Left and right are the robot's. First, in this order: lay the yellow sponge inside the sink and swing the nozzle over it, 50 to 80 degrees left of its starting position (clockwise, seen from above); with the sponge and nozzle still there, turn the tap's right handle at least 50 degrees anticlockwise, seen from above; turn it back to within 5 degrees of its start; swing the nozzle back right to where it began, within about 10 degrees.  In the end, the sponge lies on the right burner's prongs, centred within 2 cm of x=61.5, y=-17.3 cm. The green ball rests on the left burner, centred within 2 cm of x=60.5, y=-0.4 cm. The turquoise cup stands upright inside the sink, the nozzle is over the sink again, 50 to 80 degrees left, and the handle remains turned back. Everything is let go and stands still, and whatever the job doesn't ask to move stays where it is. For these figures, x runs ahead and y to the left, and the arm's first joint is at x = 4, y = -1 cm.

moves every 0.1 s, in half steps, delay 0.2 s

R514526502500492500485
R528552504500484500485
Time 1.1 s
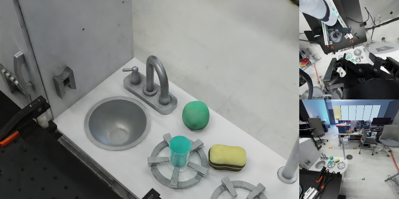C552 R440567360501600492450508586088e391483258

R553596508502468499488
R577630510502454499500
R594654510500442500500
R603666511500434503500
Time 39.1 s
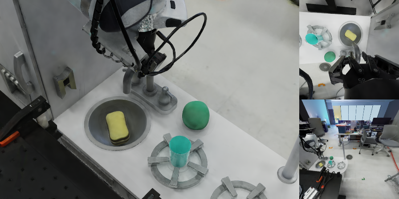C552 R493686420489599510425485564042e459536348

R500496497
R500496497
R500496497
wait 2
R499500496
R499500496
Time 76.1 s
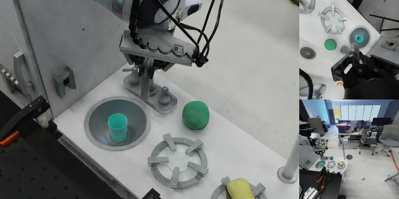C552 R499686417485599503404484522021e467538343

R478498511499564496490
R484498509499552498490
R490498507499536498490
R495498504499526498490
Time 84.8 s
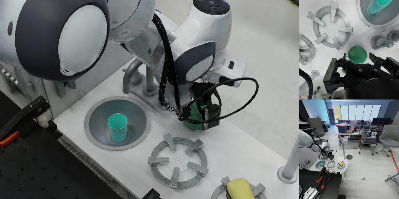C552 R531716408500600500459499591088e467576343

hold
R500498500500500500460
R500498500500500500460
R500498500500500500460
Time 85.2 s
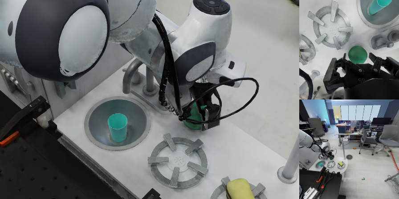C552 R531716408500600500459500591085e467576343

R500498500500500500460
R500498500500500500460
R500498500500500500460
R500498500500500500460
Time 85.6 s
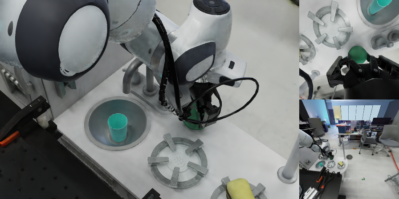C552 R531716408500600500459499591060e467576343

R500498500500500500460
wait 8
R499480498
R499460498
R493434470
R484412442
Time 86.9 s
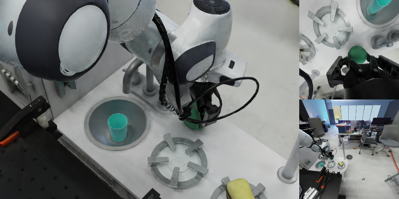C552 R531714409500600501459499591060e467573343

R462414394
R437422355
R419460336
R398498319495498506490
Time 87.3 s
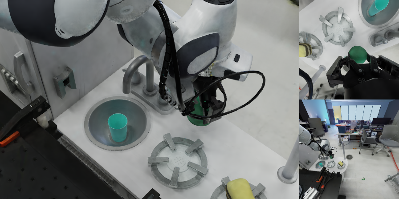C552 R533704403503600502460499591060e469561344

R406534346495498506490
R434544394
R465536446
R487526480
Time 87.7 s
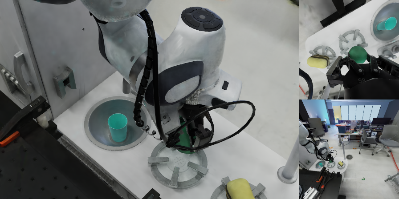C552 R521707381499600498459501591060e471549342

R501520494505498496490
R509518498506500495490
R510516497506500495490
R512514496505500496490
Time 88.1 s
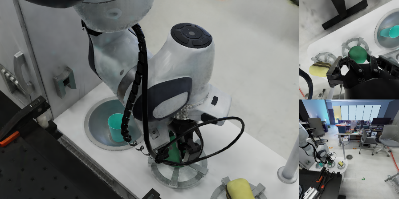C552 R518709379498600498459501591060e471549342

R512512496505500496490
R510512497505500496490
R512512499505500496490
R509510498
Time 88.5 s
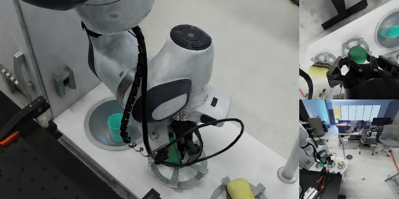C552 R518710379498600499459501591060e471549342

R507508500
R504506502
R502504503
R502502503
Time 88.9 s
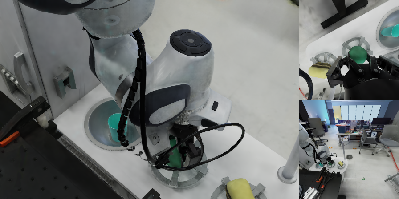C552 R519711378500600500459500591060e472550342

hold
hold
hold
hold
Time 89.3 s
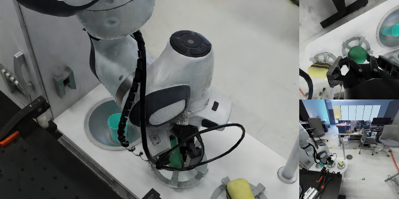C552 R519711379500600500459500591060e472551342

hold
R499498498500500500528
R499498498500500500528
R499498498500500500528
R499498498500500500521
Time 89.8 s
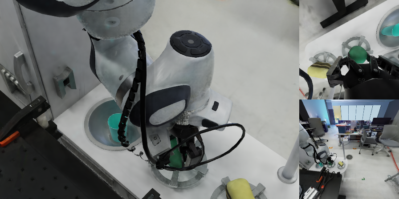C552 R519711379500600500459500591066e472551342

R499474498500500500513
R499448498
R499400498
R496356495
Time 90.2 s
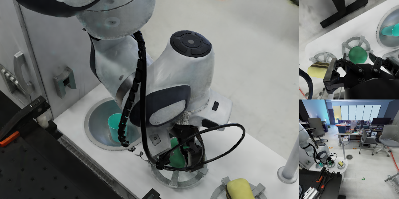C552 R520711379500600501459499591087e472549341

R491322492
R484304482
R474312475494498505500
R467328469492498506500
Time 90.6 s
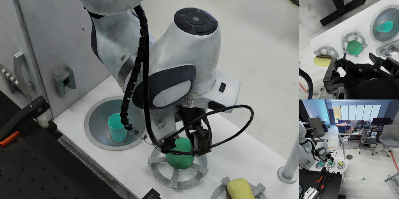C552 R523694382502600504459498591087e470537340

R466362468492498506500
R466392468491500504500
R471422467492500503500
R473442470492500503500
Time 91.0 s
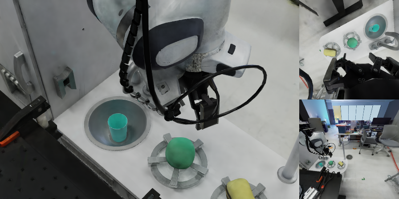C552 R523673383501600504459497591087e465520337

R477460472492500503500
R479468475492500503500
R483474477492500503500
R485476479492500503500
